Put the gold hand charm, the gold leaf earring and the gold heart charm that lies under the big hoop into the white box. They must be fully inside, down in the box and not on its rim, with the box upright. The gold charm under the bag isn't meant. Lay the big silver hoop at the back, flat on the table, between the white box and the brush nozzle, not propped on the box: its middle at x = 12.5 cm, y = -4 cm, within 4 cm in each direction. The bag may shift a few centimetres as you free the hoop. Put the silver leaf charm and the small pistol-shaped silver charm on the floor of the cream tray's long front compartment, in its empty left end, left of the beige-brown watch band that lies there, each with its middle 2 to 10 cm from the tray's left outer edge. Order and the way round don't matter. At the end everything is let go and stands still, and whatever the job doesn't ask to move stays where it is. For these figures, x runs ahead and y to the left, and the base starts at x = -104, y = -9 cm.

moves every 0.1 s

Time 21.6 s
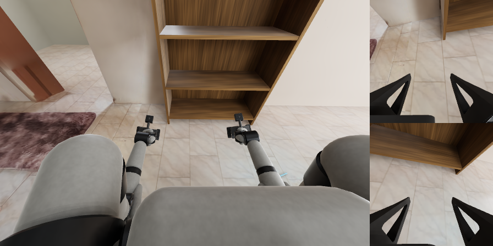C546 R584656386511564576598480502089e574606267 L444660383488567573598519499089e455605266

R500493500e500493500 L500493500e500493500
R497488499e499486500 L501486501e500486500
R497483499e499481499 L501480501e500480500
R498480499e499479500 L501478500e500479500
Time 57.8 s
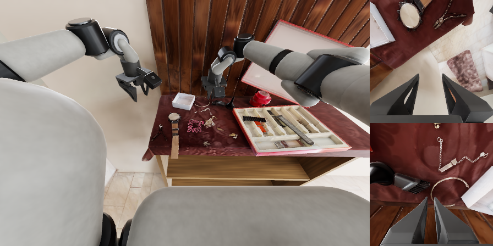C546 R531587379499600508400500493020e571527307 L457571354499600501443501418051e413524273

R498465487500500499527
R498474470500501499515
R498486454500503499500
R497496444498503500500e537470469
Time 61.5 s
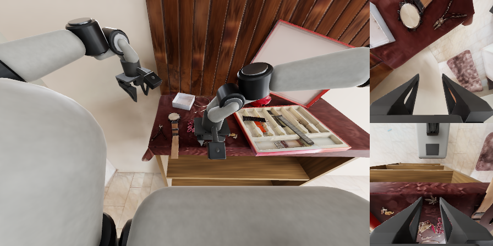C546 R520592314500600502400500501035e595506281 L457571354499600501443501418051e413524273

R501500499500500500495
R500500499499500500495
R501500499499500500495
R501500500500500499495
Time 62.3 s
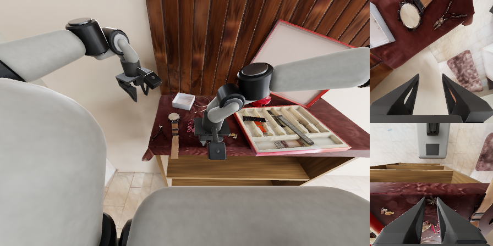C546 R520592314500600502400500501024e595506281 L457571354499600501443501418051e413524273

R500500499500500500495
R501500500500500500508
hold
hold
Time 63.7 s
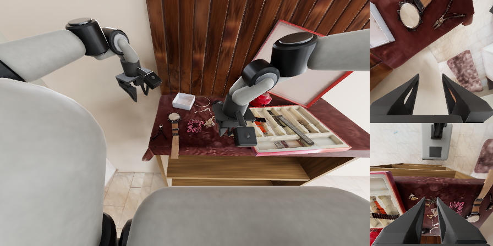C546 R535579315500600499400500498024e602501267 L457571354499600501443501418051e413524273

R557497507
R556497503501499500500
R555497497
R555496494501500500500
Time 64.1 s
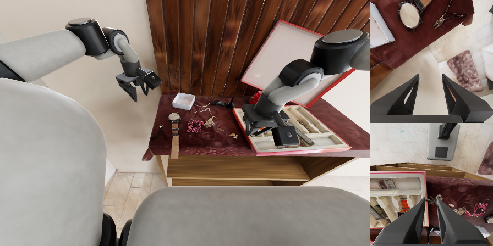C546 R555579315500600499400500496024e606501256 L457571354499600501443501418051e413524273

R552499492501499500500
R551503492
R533515494
R517523498
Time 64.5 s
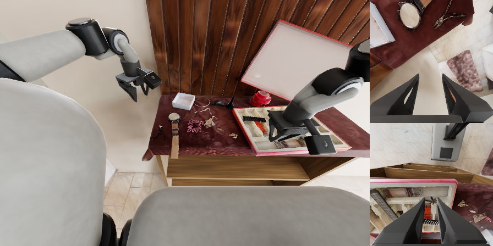C546 R574584311500600500400500495024e609502246 L457571354499600501443501418051e413524273

R505521500
R500516499
R500509501
R500505501
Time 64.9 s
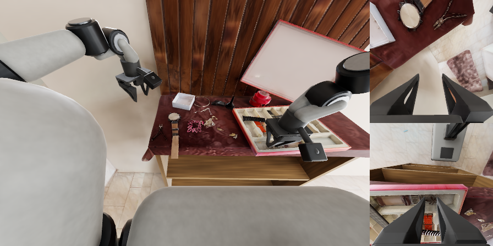C546 R575590311500600500400500495024e610504248 L457571354499600501443501418051e413524273

hold
hold
R499498501
R499498501
R500498501
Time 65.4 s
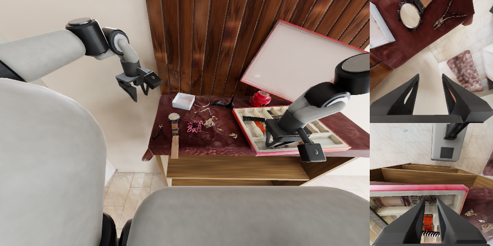C546 R575590311500600500400500495024e610504248 L457571354499600501443501418051e413524273

hold
hold
R500499501500499499514 L500499500500500500487
R500499501500499499509 L500499500500500500487
L500499500500500500494
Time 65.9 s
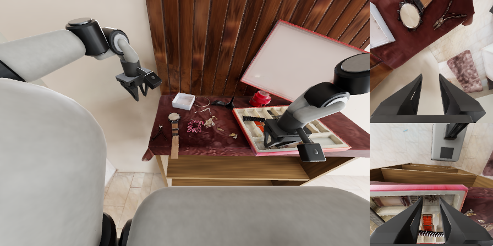C546 R574590311500600500400500495034e610504248 L457571354499600501443501418038e413524273

hold
hold
hold
R501493500 L507500497500501500500
R500486500 L515501495
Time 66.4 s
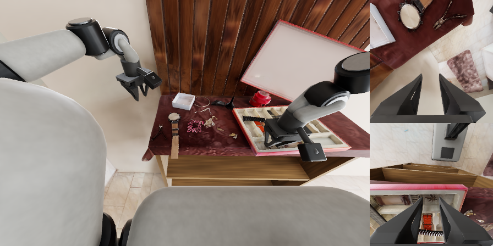C546 R574589311500600500400500494034e610504248 L458571354500600501443500418038e413524273

R502476500 L527503491500503500500
R505468502 L536503489500504499500e508490506
R522472508 L545504487500505499500e511488509
R537481511 L550498488502505500500
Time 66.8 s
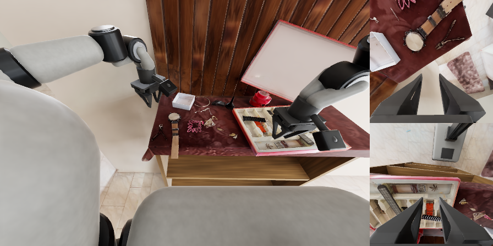C546 R579578313501600500400501492034e609502246 L472574348500600499440499420038e416522276

R546492512 L555497487502506500500
R544499509 L556504483500506500500
R537502507 L554506482500505500500e520493521
R531502505 L555504482500506500500e524488521
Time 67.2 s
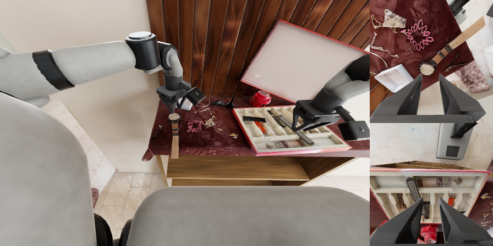C546 R594577317502600501400502493034e610503247 L491576342500600498435499424038e421523283

R521501503 L555497487502506499500
R516500501 L555499487502505499500
R508500499 L556505483501506500500
R504500498 L556505482500506500500e537489524
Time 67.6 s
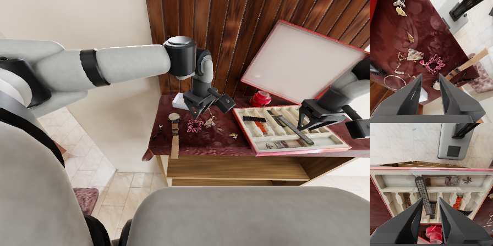C546 R600577319501600501400501493034e611504249 L515578335500600499429500430038e434522294

R502500498 L556502483501506499500e541483521
R501499498 L555500485501505499500
R501499499 L554504484501505499500
R501498499 L551511482500505500500e545495517
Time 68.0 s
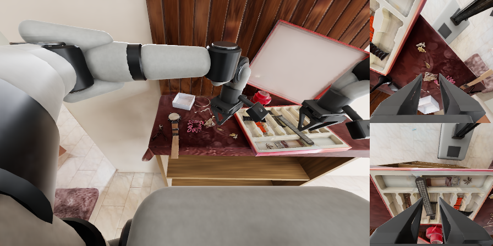C546 R600578318501600500400501493034e611504249 L536580328501600500425500434038e449520302

L537518487500504500500e535495511
L525522493
L512522496
L506518497
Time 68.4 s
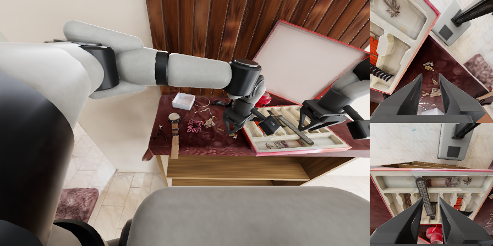C546 R601578318501600500400501494034e611504248 L544588325500600500423500436038e459520305

L504508500
L502503501e503496500
Le502495499
hold
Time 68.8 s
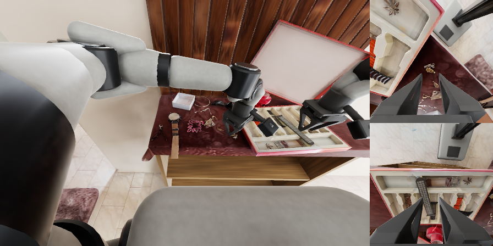C546 R601577318501600500400501494034e611504248 L545589326500600500424500436038e460520305

hold
L502500499
hold
hold
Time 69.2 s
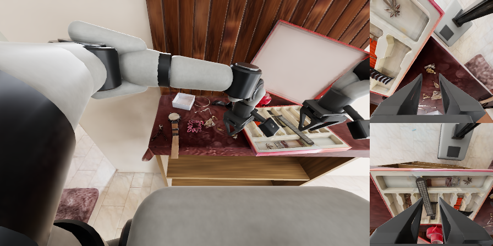C546 R601577318501600500400501494034e611504248 L545589326501600500423501436038e460520305

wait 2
L500502499
L500503497
L500504498
L500504499
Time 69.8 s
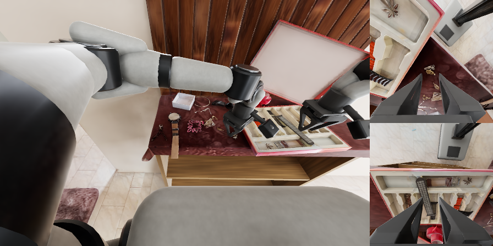C546 R601577318501600500400501494034e611504248 L545590325501600500423501436038e460520305

L500504499
L500505500
L500504500
L500504500e502496499
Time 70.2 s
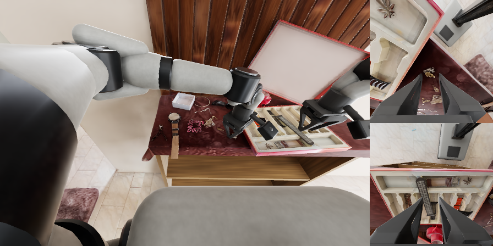C546 R601577318501600500400501494034e611504248 L545592325501600500423501436038e460521305

L500504501e502496499
L499503501
L499503501
L499505501
L500500500
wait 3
L499501500
L498502501
L498501501501500501495
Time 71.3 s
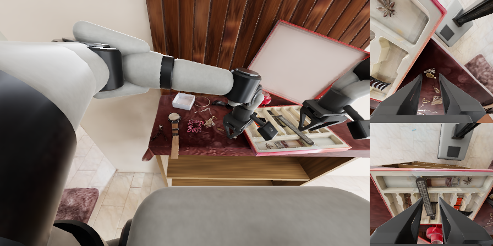C546 R601577318501600500400501494034e611504248 L546592325501600500423501436038e461520305

L498501501501500501495
L499501501500500500495
L499501500500500500495
L499501501500500500495
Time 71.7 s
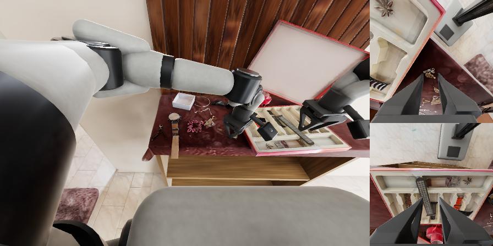C546 R601577318501600500400501494034e611504248 L545592325500600501423500436031e461520305

L499501501500500500495
L499501501500500500495
L499501501500500500495
L499501501500500500495
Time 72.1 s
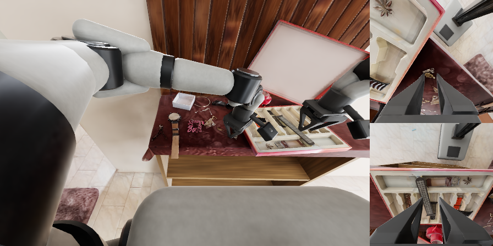C546 R601577318501600500400501494034e611504248 L545593325500600500423500436026e461520305

L500501501500500499495
L500501501500500499495
L499501501500500500495
L500501501500500500495
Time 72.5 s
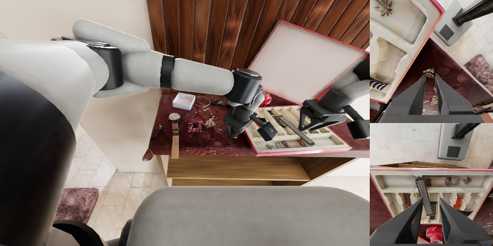C546 R601577318501600500400501494034e611504248 L545593325500600500423500436022e461520305

L499501501500500500495
L499501501500500500508
hold
hold
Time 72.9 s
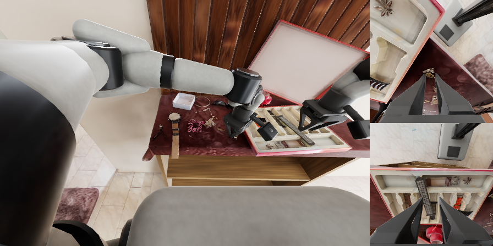C546 R601577318501600500400501494034e611504248 L545593325500600500423500436021e461519305

hold
L499501501
hold
hold
L499501501
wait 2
L499493501
L499486501
L498472503
L496461504501500500500
L482469519503500500500
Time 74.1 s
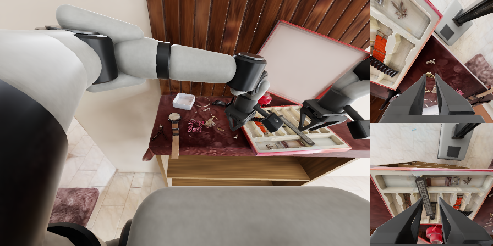C546 R601577318501600500400501494034e611504248 L545583327501600502422502437021e459516303

L469481530503500501500
L459491541503498501500e474488487
L458495544503498501500e477491487
L459495544504498500500
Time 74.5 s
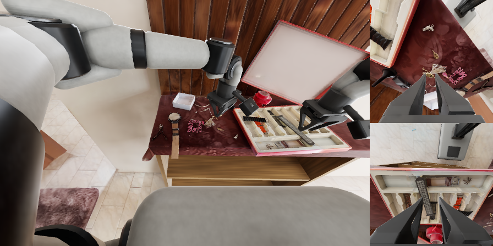C546 R601577318501600500400501494033e611504248 L531580341500600505422503437021e451512299

L460496542503499500500
L460497543503499500500
L459497543503499500500
L459498541503499500500
